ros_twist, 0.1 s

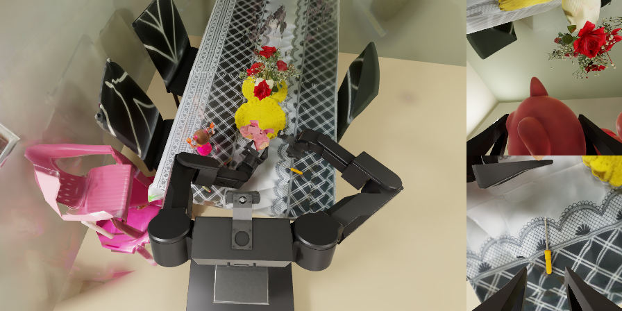R 448 -216 169, 15 22 -96, 87 -49 3, 36. L 519 -87 135, 87 -49 6, 43 83 36, 66. Camera -160 4 1281, 47 3 -88, 3 -100 -2

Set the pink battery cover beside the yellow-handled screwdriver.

right_twist: {linear: {x: 0.060, y: 0.139, z: 0.201}, angular: {x: -0.36, y: 0.09, z: -0.08}}
right_gripper: {position: 0.039}
left_twist: {linear: {x: 0.000, y: 0.000, z: 0.000}, angular: {x: 0.00, y: 0.00, z: 0.00}}
left_gripper: {position: 0.025}
